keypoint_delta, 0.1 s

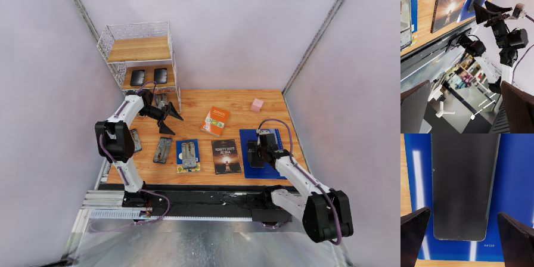R 309 818 333, 6 85 52, 100 -6 -1, 83. L -125 655 434, 84 54 -9, 52 -75 41, 83. Camera 864, -1 86 51, 100 1 0

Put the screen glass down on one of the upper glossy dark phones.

R500510494493501495503504493 L500500500502497502498503498
